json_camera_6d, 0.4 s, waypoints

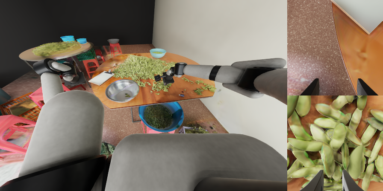R 187 -104 699, -5 42 90, -17 -90 41, 18. L -430 -93 561, -21 10 97, 94 -25 23, 37. Base. Camera 468, 0 -70 -72
{"right": {"position": [0.187, -0.104, 0.699], "rotation": [-0.985, 0.128, -0.119, -0.166, -0.897, 0.410], "gripper": 0.018}, "left": {"position": [-0.430, -0.093, 0.561], "rotation": [-0.264, -0.963, 0.045, 0.941, -0.247, 0.233], "gripper": 0.037}, "base": [0.000, 0.000, 0.000]}

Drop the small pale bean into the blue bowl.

{"right": {"position": [0.182, -0.102, 0.698], "rotation": [-0.976, 0.154, -0.152, -0.204, -0.888, 0.413], "gripper": 0.020}, "left": {"position": [-0.430, -0.093, 0.561], "rotation": [-0.263, -0.964, 0.044, 0.941, -0.246, 0.230], "gripper": 0.037}, "base": [0.000, 0.000, 0.000]}
